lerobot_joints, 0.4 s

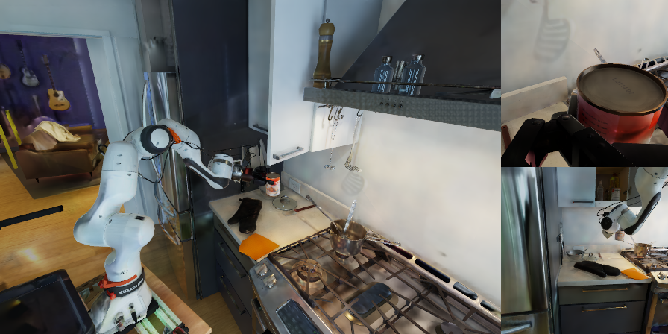R joints 38 27 -38 -108 -93 132 -47, 743 -116 327, 58 -79 -18, -81 -59 -1, 74. Camera -207 -775 867, 70 60 -38, 65 -76 0
{"j1.pos": 37.7, "j2.pos": 27.0, "j3.pos": -38.0, "j4.pos": -107.7, "j5.pos": -93.0, "j6.pos": 132.5, "j7.pos": -46.8, "grip.pos": 84}

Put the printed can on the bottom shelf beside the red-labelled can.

{"j1.pos": 38.3, "j2.pos": 18.9, "j3.pos": -38.9, "j4.pos": -99.9, "j5.pos": -99.1, "j6.pos": 138.3, "j7.pos": -58.1, "grip.pos": 39}
